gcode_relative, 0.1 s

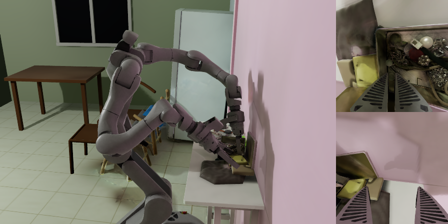R 324 -314 142, 77 3 -63, 3 -100 -2, 119. L 412 -80 27, 10 -39 -92, 24 90 -36, 16. Base. Camera 28 -1571 821, 0 94 -34, 100 0 0

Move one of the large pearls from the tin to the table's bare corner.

T2 G91 G1 X-0.1 Y-0.1 Z-0.5 A-0.2 B-0.1 C0.0 S8.2
